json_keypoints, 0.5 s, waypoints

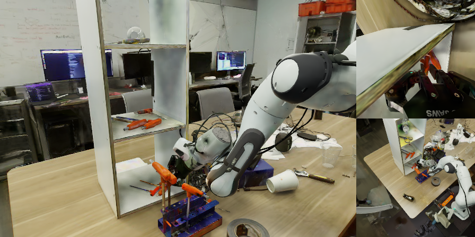R 782 -21 84, 68 19 -71, -74 24 -63, 16. Camera 80 428 596, 78 -56 -29, -58 -81 -1
{"arm": {"points": [701.3, -44.7, 169.2, 795.6, -25.7, 95.2, 769.3, -17.1, 72.6]}}

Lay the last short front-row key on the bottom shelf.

{"arm": {"points": [721.4, -42.8, 142.9, 828.8, -25.1, 84.5, 789.1, -10.5, 44.8]}}
